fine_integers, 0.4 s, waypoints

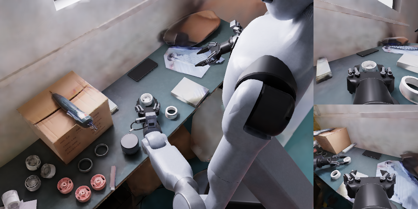R 297 -334 189, 79 20 -58, 24 -97 -1, 90. L 458 -125 60, 52 -84 -16, -85 -53 1, 67. Camera 36 691 1018, 28 -62 -74, -91 -41 0
29749,-33428,18860,-26721,-3126,-13783,8980,45757,-12515,5953,17593,-9629,14842,6729

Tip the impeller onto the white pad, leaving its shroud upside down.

29749,-33429,18860,-26722,-3126,-13783,8980,45894,-12867,5711,17592,-9584,14807,4590
